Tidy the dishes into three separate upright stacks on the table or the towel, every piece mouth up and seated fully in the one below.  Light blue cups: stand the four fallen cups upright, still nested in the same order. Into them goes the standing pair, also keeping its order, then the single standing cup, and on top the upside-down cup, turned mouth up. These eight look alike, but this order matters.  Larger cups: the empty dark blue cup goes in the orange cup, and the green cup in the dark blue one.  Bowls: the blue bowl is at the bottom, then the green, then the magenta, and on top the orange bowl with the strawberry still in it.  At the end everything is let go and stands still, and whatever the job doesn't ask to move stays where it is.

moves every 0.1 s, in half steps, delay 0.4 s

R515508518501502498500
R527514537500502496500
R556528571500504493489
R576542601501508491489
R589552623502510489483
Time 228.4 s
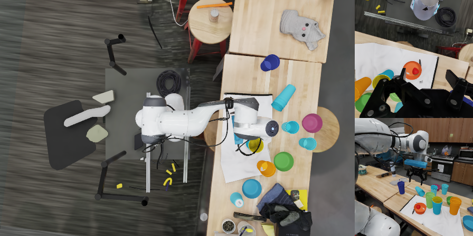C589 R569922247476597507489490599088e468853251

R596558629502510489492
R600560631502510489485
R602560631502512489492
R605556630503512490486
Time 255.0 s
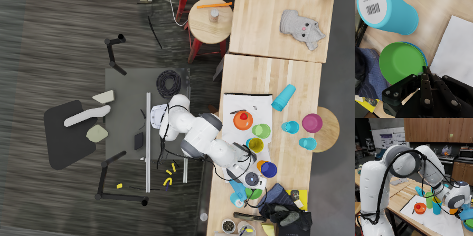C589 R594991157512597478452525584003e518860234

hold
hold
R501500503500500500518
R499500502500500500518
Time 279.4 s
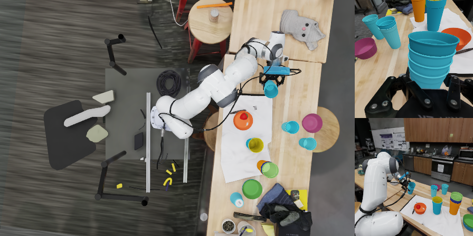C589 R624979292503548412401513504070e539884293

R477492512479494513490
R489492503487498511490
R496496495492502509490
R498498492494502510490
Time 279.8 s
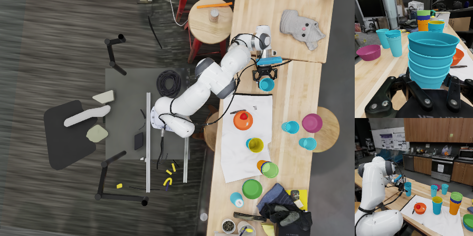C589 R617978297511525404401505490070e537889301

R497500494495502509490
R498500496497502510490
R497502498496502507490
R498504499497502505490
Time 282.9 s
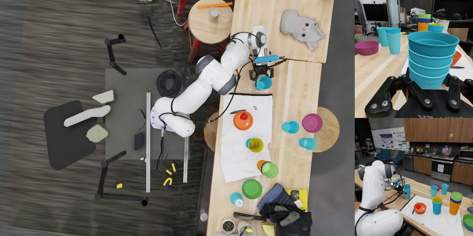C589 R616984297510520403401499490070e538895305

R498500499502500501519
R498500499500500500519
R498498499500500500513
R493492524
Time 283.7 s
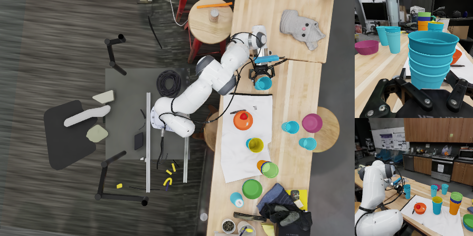C589 R616985297510521403401500490089e538895305

R494414566506514497500
R499392541518524492500
R501376519529530486500
R512378484537534484500
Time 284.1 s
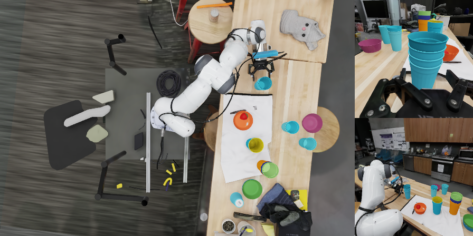C589 R614981307511525404401502489089e537894306

R521386455540538482500
R536412417545542478500
R551438395549542475500
R560468380552542474500
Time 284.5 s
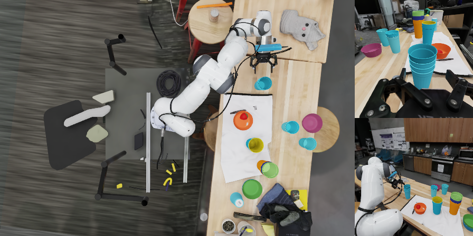C589 R614966313502537407400510501089e535889303

R558486372552542474500
R555500372552542474500
R553508376550542473500
R552514378550542473500
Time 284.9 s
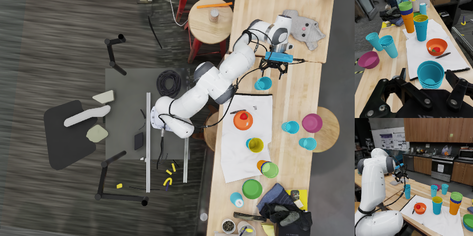C589 R622953300490561421405518527089e535878290

R553518380550540473500
R553524383550540473500
R553526383550540473500
R554532386552538474500
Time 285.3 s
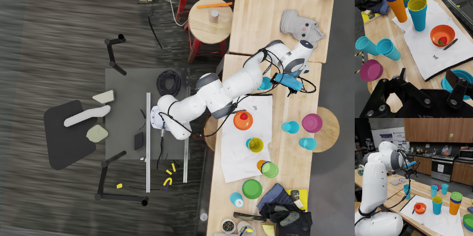C589 R633952280485582446418520553089e535871275

R556536387552536474500
R556540387545530478500
R558544388538524483500
R548544408525512489500
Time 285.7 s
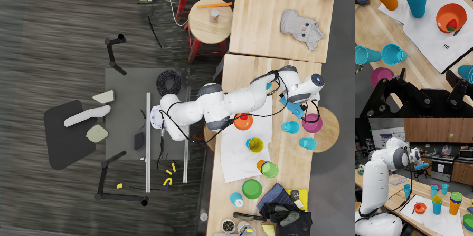C589 R643955261489596475436513576089e534867263

R545544429513502494500
R534538464504494500500
R528530491499492502500
R524520502499490502500
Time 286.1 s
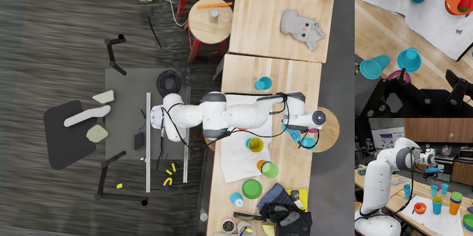C589 R651958242499600498453501588089e534867255

R520514505499490502500
R519512504499490502500
R517514503498490503500
R513514501498492503500
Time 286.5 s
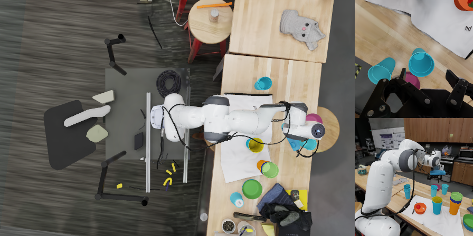C589 R653962238501600501455499589089e536868252

R508512498498494503500
R502506497
R498500496
R494494499
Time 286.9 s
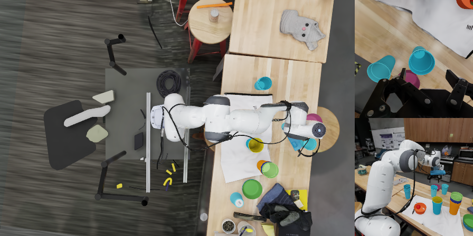C589 R655962238501600501452500588089e538869252

R493494500
R493496500
R493498500
R495498501
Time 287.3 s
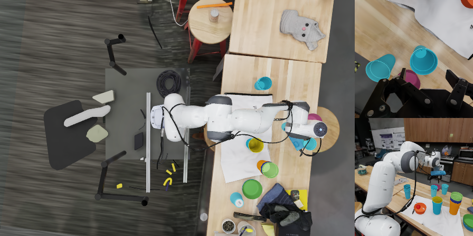C589 R656964238500600500451500587089e540871253

R495498501
R495498501
R495498501
R495498501
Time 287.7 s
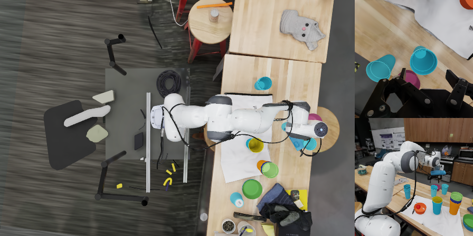C589 R656964238499600500451500587089e540871253

R496520500
R496542500
R497566498
R503584499
R510588499
R513584498
R514570499
R516556500
R515536502
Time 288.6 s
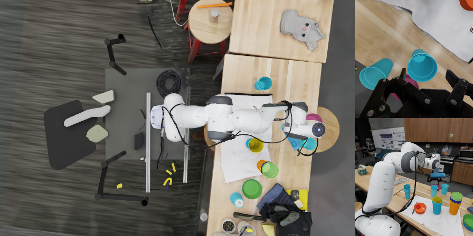C589 R654972238497600500451498587089e541872253

R515522502501498494500
R515514502501498494500
R513510501501500494500
R513510501
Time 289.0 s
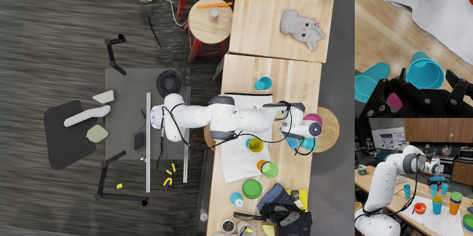C589 R654980238497600500451498587089e543874253

R513510501
R511510502
R507510500
R504508500
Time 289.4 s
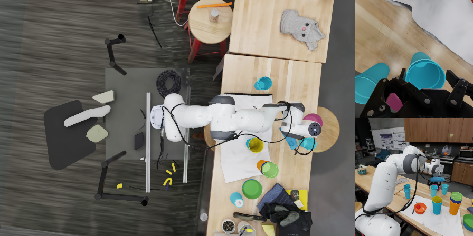C589 R654981238498600500451498587089e544875253

R501504498
hold
hold
hold
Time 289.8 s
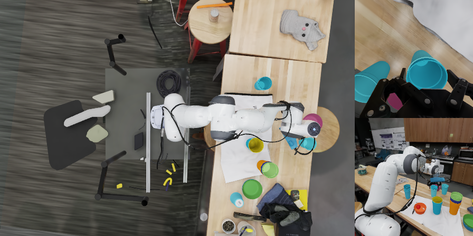C589 R655982238500600501451499587089e544875253

hold
hold
R500496500500498500460
R500496500500498500460
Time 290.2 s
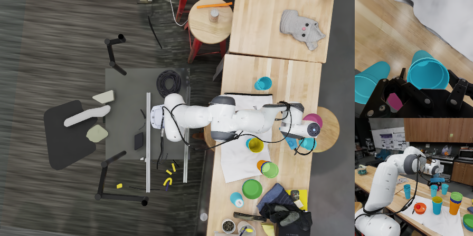C589 R655982238500600501451499587089e544875252

R500496500500500500460
R500496500500500500460
R500472500500500500460
R500450500500500500460
R488412516499500502460
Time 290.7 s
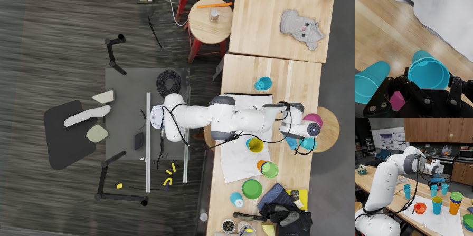C589 R655982238500600501451499587075e544875252

R475384532
R456358556
R442344573
R429342584495504504490
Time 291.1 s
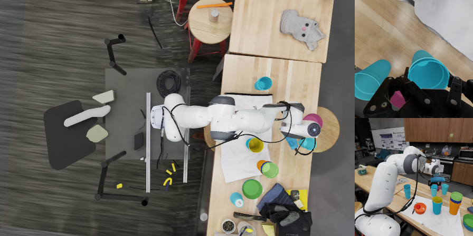C589 R656979238501600501451500587075e542873253

R421346586493504505490
R410362591493504505490
R404376595493504505490
R395404606493506505490
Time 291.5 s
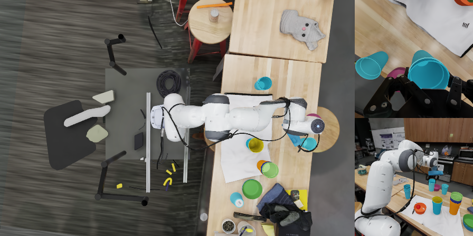C589 R653957248502600504449498586075e534867254

R390428614493506505490
R383462622491506504490
R380486627491506504490
R383512622491506504490
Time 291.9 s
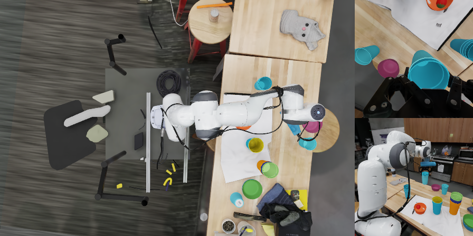C589 R642936266502600504449497586075e522859257

R388526613489506503490
R413532584491506499490
R436530560492508498490
R464520523493508496490
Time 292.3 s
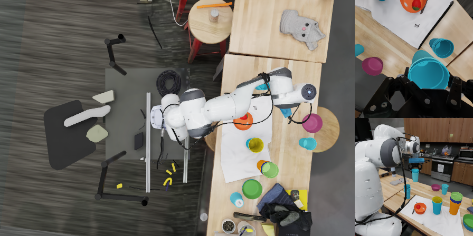C589 R627931289500600505448496586075e511855259

R482510499493508496490
R495502485493506496490
R500498484493506496490
R503496483493506496490
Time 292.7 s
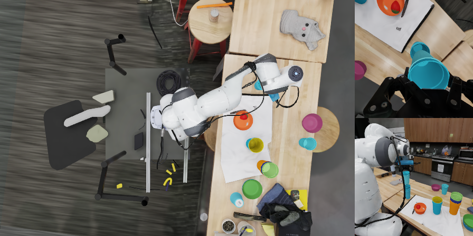C589 R615936304498600503448496586075e505853260

R503496483493506496490
R501496487495504497490
R500498493
hold
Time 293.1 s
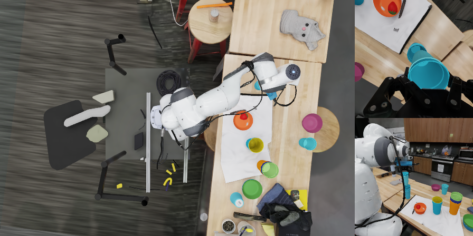C589 R615936303498600503449497586075e504853260

hold
hold
hold
hold
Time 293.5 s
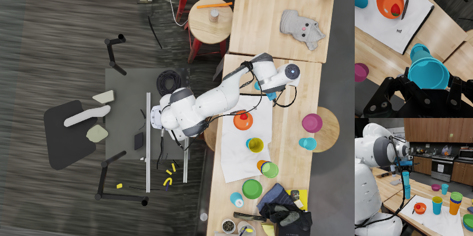C589 R615936302499600500451499587075e503853260

hold
R502528497
R505554496
R503590495502500501490
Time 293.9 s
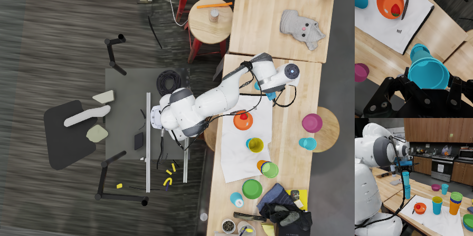C589 R615936302499600500451499587075e503853259

R504612498
R503618499
R503612502
R503592502
R505574503
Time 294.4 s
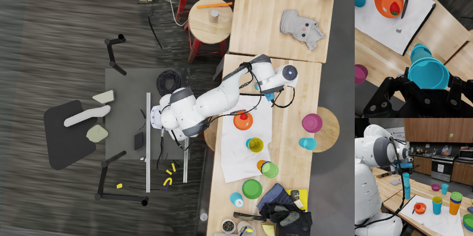C589 R615945301500600501451499587075e505853260

R506554501
R506540501
R506524501
R506514501
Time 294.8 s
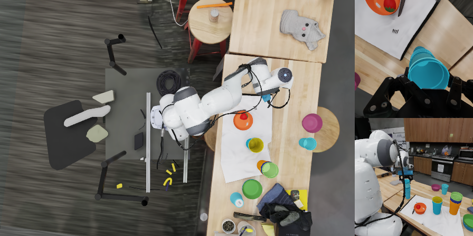C589 R614961301499600501451499587075e508854261

R506508501
R506506501
R504504500
R504504500
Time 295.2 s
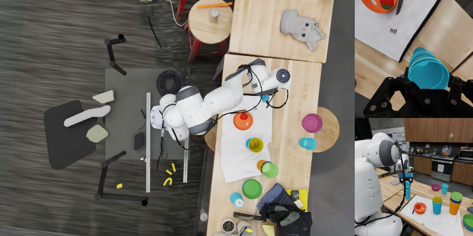C589 R614965301500600501451499587075e510855262

R504502500
R504500500
R504498500
R504498500
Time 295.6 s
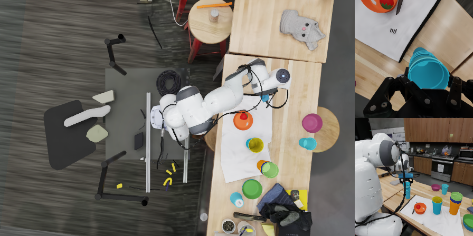C589 R614966301499600501451499587075e511855262

R504498500
hold
hold
hold
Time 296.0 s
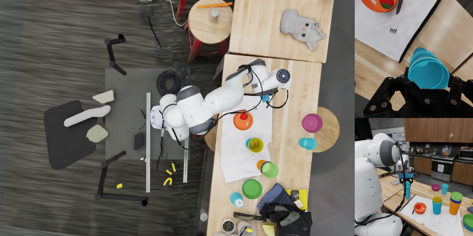C589 R615966301499600501451499587075e511855262

R496498502
R496498502
R496498502501500503514
R497498501501500503513
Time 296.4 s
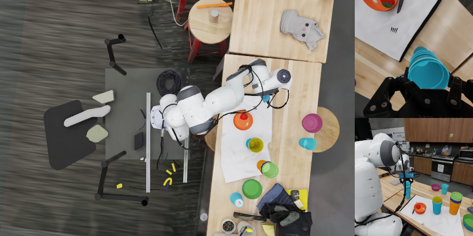C589 R615966301500600501451499587075e511855262

R496498500501500503513
R496498500501500503508
R495474501
R497450501
R500432496
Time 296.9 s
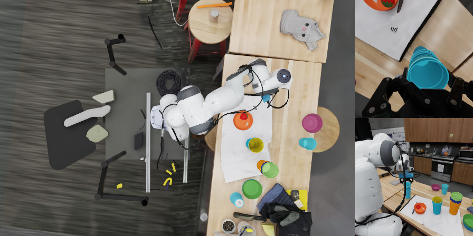C589 R616966301500600501451499587089e511855262

R501422491
R517432462502504497500
R535448435502506497500
R559472398502514492500
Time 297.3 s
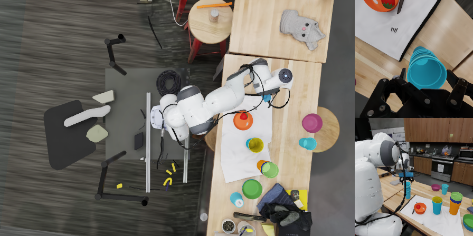C589 R616961301498600501451498587088e511855262

R579490370503520490500
R593508359504524486500
R605520357503526483500
R611530363504528481500
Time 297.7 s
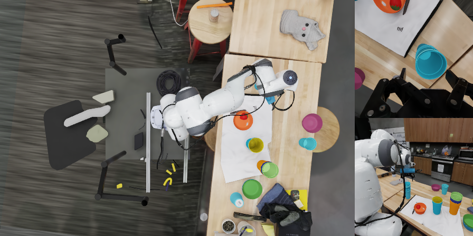C589 R622952291501600502454499589088e510855259

R614534367504528481500
R618534367504528481500
R621534366502528480500
R622534365503528479500
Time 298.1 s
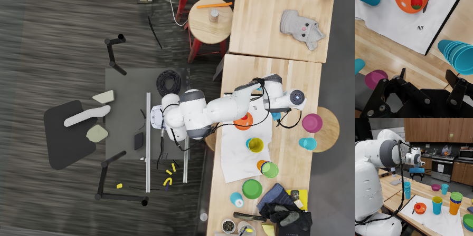C589 R635953268507600503467500594088e515857256

R622534365503528479500
R622536365500528479500
R623536363500528479500
R623536367499524481500
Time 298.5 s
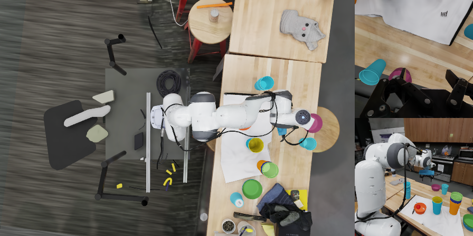C589 R649957250515599503480500598088e524861254

R621536371500522484500
R605530394498514487500
R590524416496508491500
R563516451497504494500
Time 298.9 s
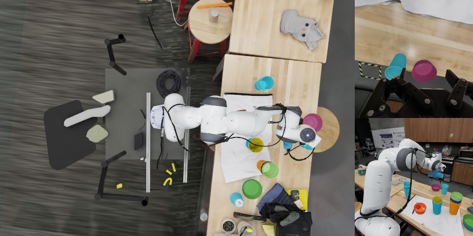C589 R664962229524597502494499600088e535868250

R541508480
R524502495
R512498503
R506498501
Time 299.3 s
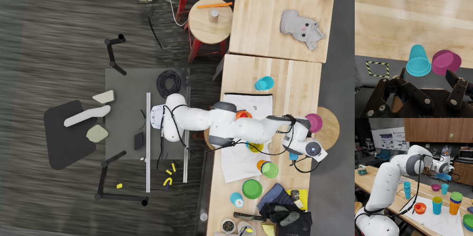C589 R675966214528596501501499600088e544876245

hold
hold
hold
hold
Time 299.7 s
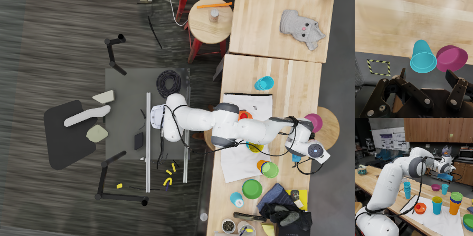C589 R678966213529596500501499600088e547879245

hold
hold
hold
hold
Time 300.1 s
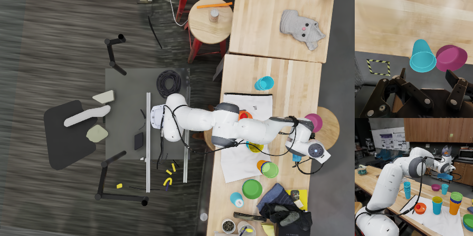C589 R678967213529596500501499600088e547879245

hold
hold
hold
R506518501
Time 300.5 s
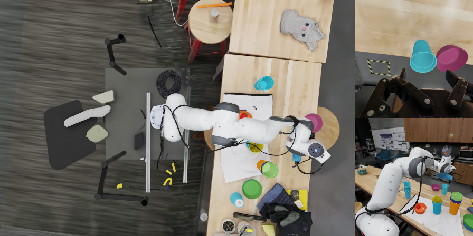C589 R678967213529596500501500600088e548880245

R511536502
R518554501
R523566500
R529564498
R532556497
R531544499499500495500
R528534500500500493500
R523520500500500493500
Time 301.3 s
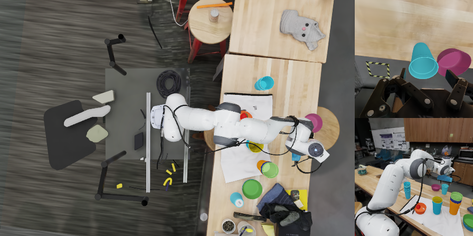C589 R679975213527596500501499600088e550883245

R518508501500500493500
R516502500501500494500
R513498501
R512498500
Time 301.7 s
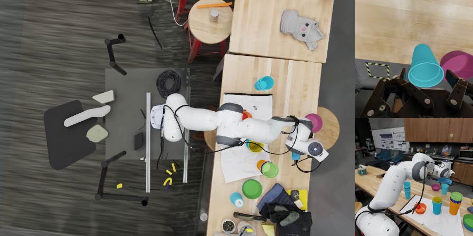C589 R681982213527596500501500600088e553887245

R509500501
R507500500
R505502499
hold
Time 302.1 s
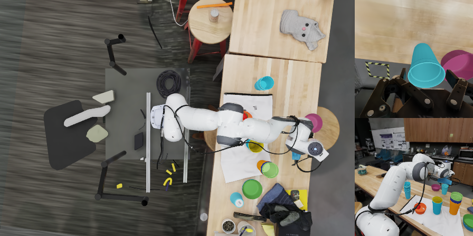C589 R682982213527596500501500600088e554888245

hold
hold
hold
hold
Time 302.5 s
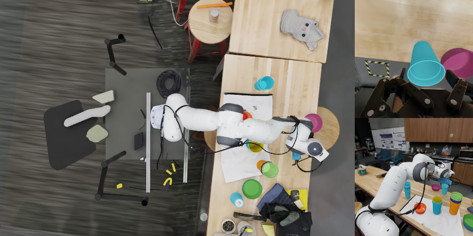C589 R683982213529596500501499600088e554888244

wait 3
R498498499497500501460
R498498499497500501460
R498498499497500501460
R498498499499500502460
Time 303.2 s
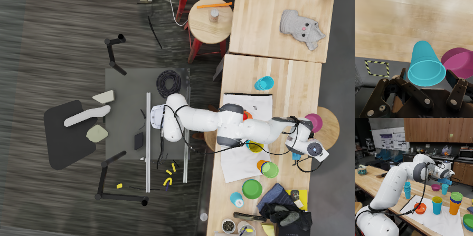C589 R683982213529596501501499600088e554888244

R498476499499500502460
R497454501499500502460
R486426513499500502460
R470406529
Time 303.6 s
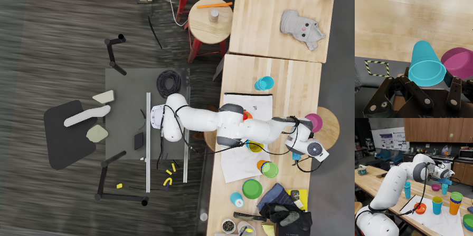C589 R683982213529596501501499600075e554888244

R444384553
R421372572499502506490
R401368588499504509490
R387370596499504509490
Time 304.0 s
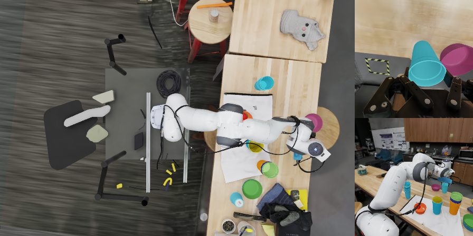C589 R685975214532595501500499600075e552885245

R379376599499504509490
R375382597500506507490
R371394599500506507490
R368404602500506507490
